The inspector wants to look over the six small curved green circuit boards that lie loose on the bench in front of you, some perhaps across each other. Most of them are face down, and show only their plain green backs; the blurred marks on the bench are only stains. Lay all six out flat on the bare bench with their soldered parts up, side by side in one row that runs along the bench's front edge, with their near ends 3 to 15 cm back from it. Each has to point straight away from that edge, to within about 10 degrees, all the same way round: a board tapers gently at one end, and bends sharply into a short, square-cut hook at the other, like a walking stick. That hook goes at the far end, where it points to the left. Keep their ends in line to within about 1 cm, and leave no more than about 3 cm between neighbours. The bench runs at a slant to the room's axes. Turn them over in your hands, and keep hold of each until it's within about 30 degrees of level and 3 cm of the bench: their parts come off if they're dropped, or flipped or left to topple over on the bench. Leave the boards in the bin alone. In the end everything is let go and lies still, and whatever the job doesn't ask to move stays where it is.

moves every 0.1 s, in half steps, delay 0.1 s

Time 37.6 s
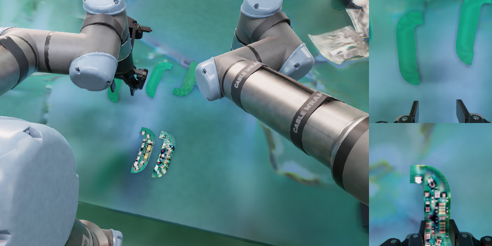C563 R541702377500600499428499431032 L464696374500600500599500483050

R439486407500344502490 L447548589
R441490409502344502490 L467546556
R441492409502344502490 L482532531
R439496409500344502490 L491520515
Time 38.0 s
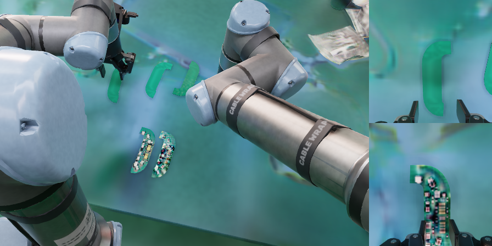C563 R533700365501600499484499401032 L457701387500600500599500486051

R437498407500344502490 L496510506
R435500403500344500490 L498504504
R430506396500344500490
R424510386500344500490
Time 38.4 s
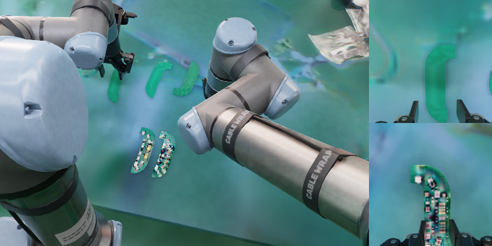C563 R526700354501600499548499412032 L456703388500600500599500486051

R415524372500362502490
R408536361502378502490
R417550374502414502490
R428562390502446502490
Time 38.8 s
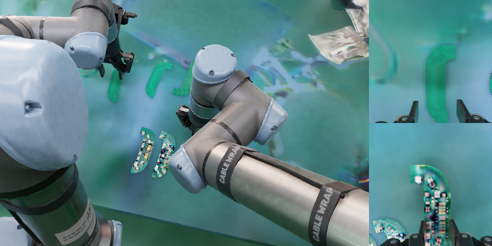C563 R516703339501600499589499454032 L456703388500600500599500486051

R450556425500470500490
R469546452500486500490
R484530473500494500490
R491518486
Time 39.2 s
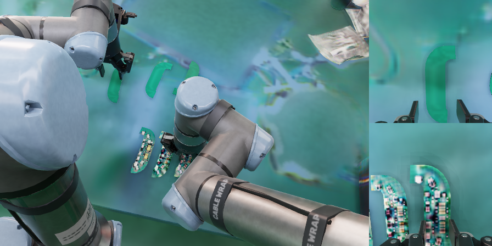C563 R509710329501600500596499471032 L456703388500600500599500486051

R496508494
R498502498
hold
hold
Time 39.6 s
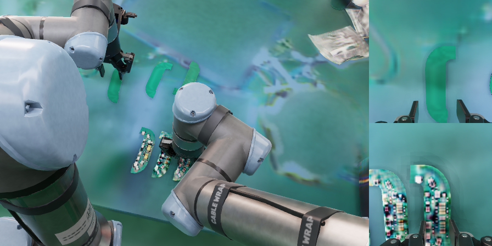C563 R508712327501600500596499471032 L456703388500600500599500486051

hold
R500502500 L500506498
R500504502 L500512498
R500512502 L500528498500498500492
R500518502 L500544496500498500492
R500520502 L500554498500498500488
R500520502 L498560498500500500488
